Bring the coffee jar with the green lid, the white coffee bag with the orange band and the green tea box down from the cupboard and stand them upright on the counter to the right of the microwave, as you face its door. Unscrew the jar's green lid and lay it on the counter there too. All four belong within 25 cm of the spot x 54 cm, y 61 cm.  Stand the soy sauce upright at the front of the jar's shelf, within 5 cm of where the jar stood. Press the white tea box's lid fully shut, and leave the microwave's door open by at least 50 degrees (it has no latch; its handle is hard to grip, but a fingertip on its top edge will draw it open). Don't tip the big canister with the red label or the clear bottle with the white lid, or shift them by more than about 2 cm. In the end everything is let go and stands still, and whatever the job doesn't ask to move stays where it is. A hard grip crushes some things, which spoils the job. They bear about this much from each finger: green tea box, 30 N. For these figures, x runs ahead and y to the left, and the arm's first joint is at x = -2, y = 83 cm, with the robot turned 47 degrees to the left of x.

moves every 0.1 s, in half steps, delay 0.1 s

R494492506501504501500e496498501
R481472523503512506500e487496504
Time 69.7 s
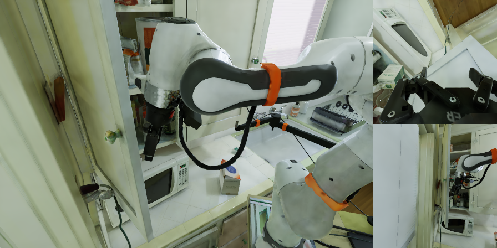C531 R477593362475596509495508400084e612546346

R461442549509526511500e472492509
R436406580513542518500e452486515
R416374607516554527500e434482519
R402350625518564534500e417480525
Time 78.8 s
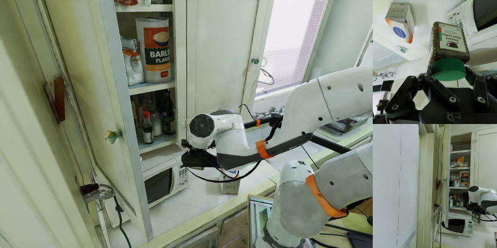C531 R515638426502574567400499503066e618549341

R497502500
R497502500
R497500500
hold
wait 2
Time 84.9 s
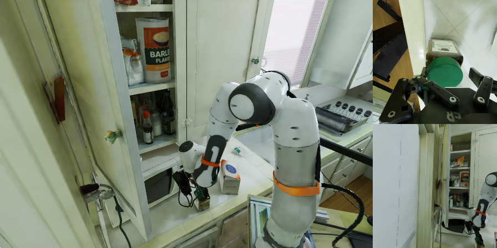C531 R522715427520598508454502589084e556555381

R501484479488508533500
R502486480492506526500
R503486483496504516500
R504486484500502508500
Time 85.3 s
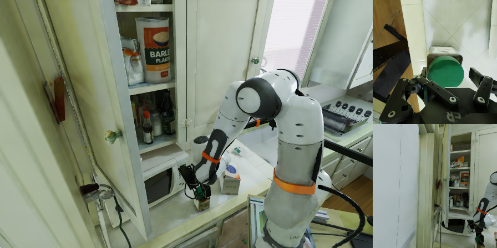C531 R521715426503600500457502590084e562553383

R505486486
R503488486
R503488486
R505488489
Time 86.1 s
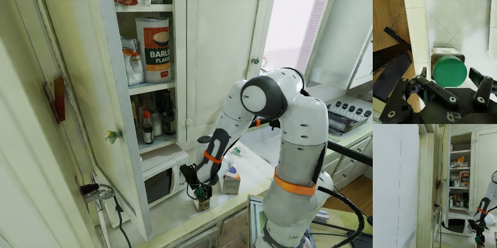C531 R522713423500600500457500590084e564552381

R499504501
R499504501
R499504501
R499504501
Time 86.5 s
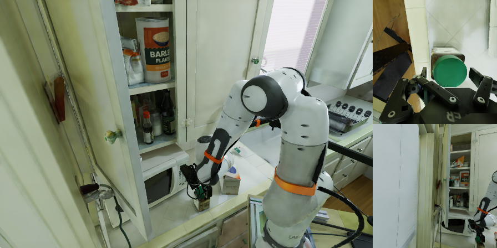C531 R522712423500600500458500591084e565551381

R497504500
R497504500
R497504500
R499504501
R499504501
R499504501
R499504501
R497504503
R497502503
R497500503
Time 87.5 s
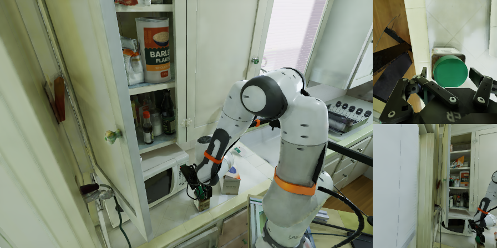C531 R522713423500600500458500591084e564552381

R497500503
hold
hold
hold
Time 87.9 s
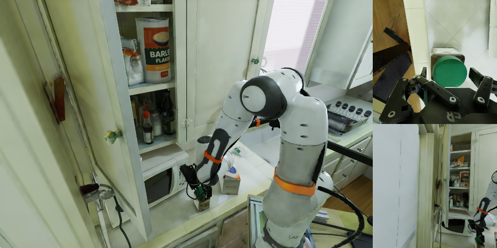C531 R522713424500600500458500591084e564552382

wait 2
R503500503
R503500506
R503500506
R504500504
R506500503
R506500503
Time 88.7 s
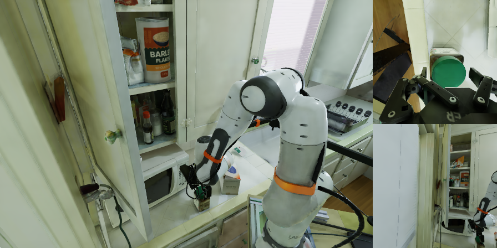C531 R521713424500600500458500591084e564552382

R506500503499498499460
R504500501499498499460
R503500500500498500460
R501500499500498500460
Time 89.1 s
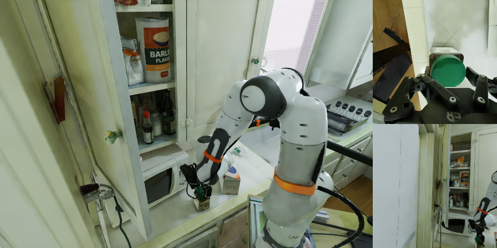C531 R522713424500600500459500591069e564552382

R501500499499498499460
R501500499499498499460
R501500499499498499460
hold
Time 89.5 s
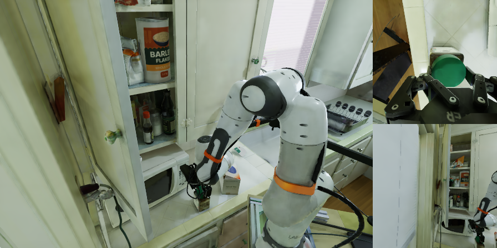C531 R522713425500600500458500591066e564552382

hold
hold
hold
R504510493
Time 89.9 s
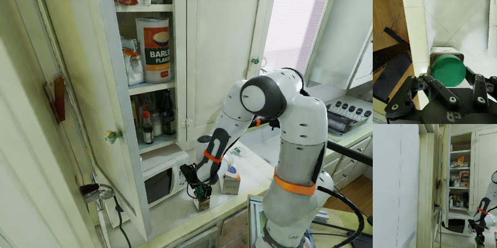C531 R522713425500600500457500590066e564552382

R510520487
R511526483
R514532480
R514532480
R514532480
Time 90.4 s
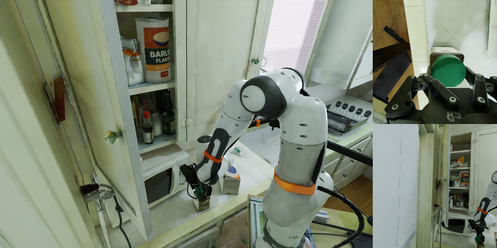C531 R522713425500600500456500590066e564552382

R514532480499494501490
R514532480499484501490
R514532480499462501490
R514532480499444501490
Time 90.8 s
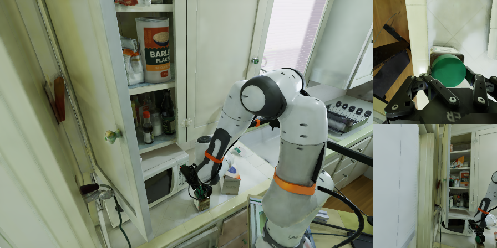C531 R522713425501600501451500587066e565552382

R514532480497422500490
R512532479496406501490
R511532480496392501490
R511532480494384500490
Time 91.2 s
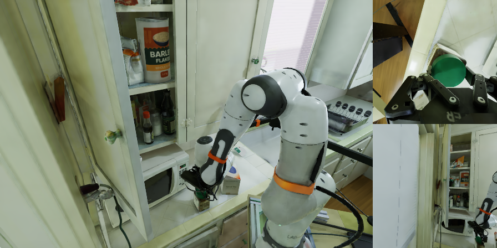C531 R522713424501600502420499560066e566552384

R511532480494380500490
R511532480493378499490
R510532479493378499490
R510532479493378499490
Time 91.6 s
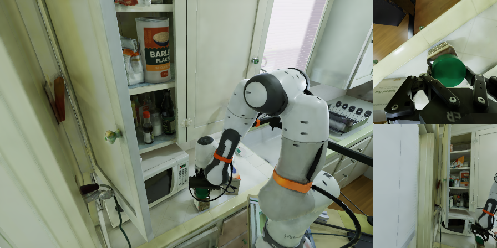C531 R522713424500600504400500502066e569552386

R510532479491378497490
R511532477491378497490
R511532477490384496490
R511532477490390496490
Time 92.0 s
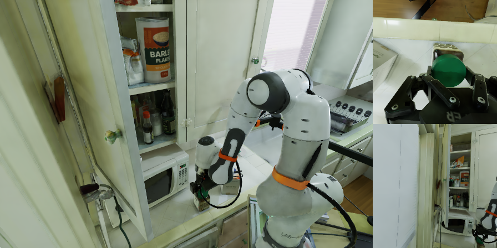C531 R522713425499600504419502442066e572553389

R511532474490404496490e509520537
R512530473490414496490e506518534
R512530470490430496490
R512530470490442496490
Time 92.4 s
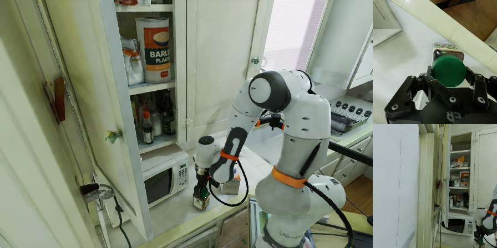C531 R522713425499600504456503410066e574554391

R510518479490456496490
R507504487490464496490
R506480491491476497490
R501456493493486499490
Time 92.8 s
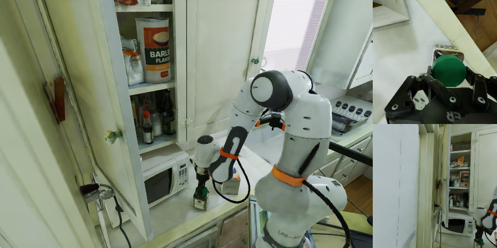C531 R522713425500600502478502403066e576554392

R497446494497492500490
R500442497
R504456496
R510472493507498498490
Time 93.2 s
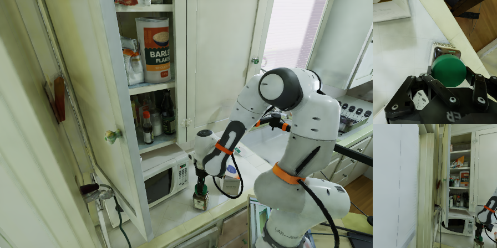C531 R521707425499600497482497402066e580552389

R513486493507500498490
R514492494
R511494494
R508492497
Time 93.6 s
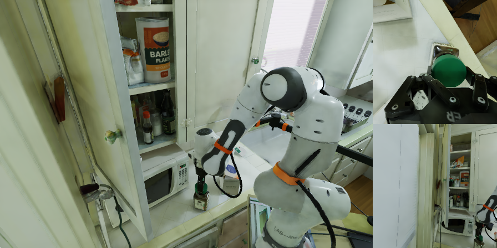C531 R521705425500600498483498401066e579550385

R506492497
R501492501
R500496500
hold
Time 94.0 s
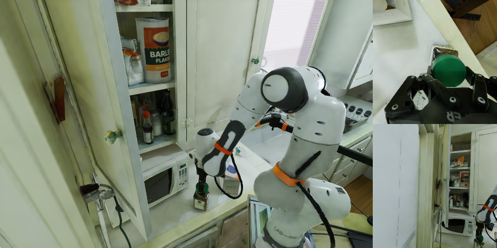C531 R523704424500600500483500402066e579549383

hold
R494502500
R494502500
R494502500
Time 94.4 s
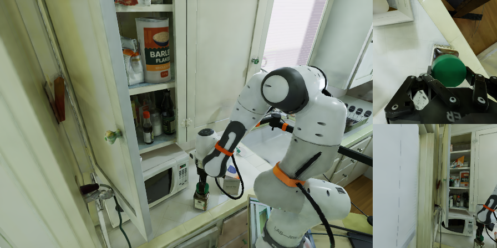C531 R523704424500600501483501401066e578549382

R494502500
R494502500
R494502500
R496502501
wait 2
R496502501
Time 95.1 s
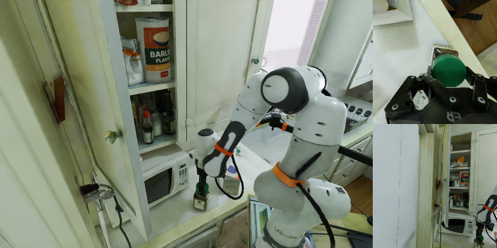C531 R523704424500600501483501401066e578549382

R497502500
hold
hold
hold
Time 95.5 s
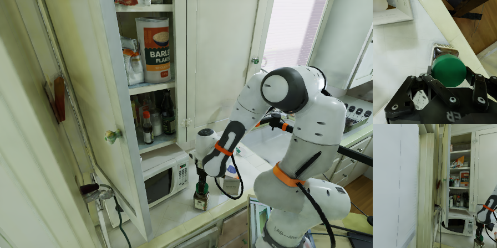C531 R522704424500600500483500402066e578549382

hold
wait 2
R503498508501512499490
R506498517501522499490
R509498534506544500490
